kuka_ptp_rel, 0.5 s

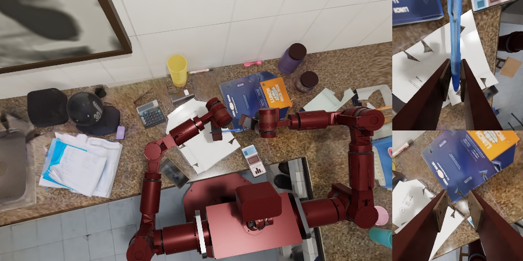R joints 31 88 -6 -89 86 88 116, 419 -143 204, 40 -7 -91, -47 -87 -14, 26. L joints -22 105 0 -53 -111 93 25, 406 22 163, -18 -9 -98, -98 9 17, 10. Camera 164 163 1345, 22 -4 -98, -17 -99 0

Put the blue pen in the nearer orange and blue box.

R: PTP_REL {A1 3.05, A2 0.30, A3 0.66, A4 4.01, A5 4.40, A6 0.77, A7 2.30}
R: GRIP(26.0)
L: GRIP(0.0)
